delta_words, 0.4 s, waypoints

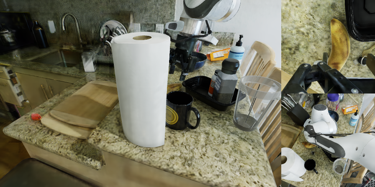R 142 296 613, -18 98 -9, 43 -1 -90, 70. Camera 373, -1 53 85, 100 2 0

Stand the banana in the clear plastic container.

R left 4 down 3 away 4 tipleft 1 close 1
